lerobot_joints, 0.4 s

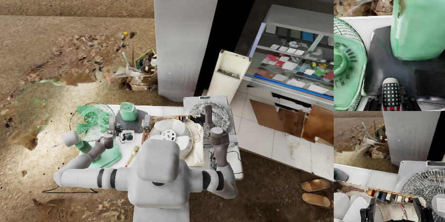R joints -4 33 9 -131 53 65 -8, 455 -226 271, 79 33 -52, 29 -94 -15, 70. L joints -10 65 45 -101 -75 14 26, 468 358 32, 73 -3 -69, -4 -100 0, 32. Camera -157 -31 1347, 51 0 -86, 2 -100 1
{"right_j1.pos": -3.6, "right_j2.pos": 32.6, "right_j3.pos": 9.2, "right_j4.pos": -131.4, "right_j5.pos": 52.7, "right_j6.pos": 65.2, "right_j7.pos": -8.4, "right_grip.pos": 100, "left_j1.pos": -9.6, "left_j2.pos": 65.1, "left_j3.pos": 45.0, "left_j4.pos": -100.6, "left_j5.pos": -75.0, "left_j6.pos": 14.2, "left_j7.pos": 26.1, "left_grip.pos": 45}

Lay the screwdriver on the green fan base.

{"right_j1.pos": -3.2, "right_j2.pos": 33.6, "right_j3.pos": 7.9, "right_j4.pos": -131.4, "right_j5.pos": 56.7, "right_j6.pos": 64.7, "right_j7.pos": -12.4, "right_grip.pos": 100, "left_j1.pos": -6.5, "left_j2.pos": 75.1, "left_j3.pos": 41.9, "left_j4.pos": -112.0, "left_j5.pos": -82.2, "left_j6.pos": 13.5, "left_j7.pos": 32.4, "left_grip.pos": 22}
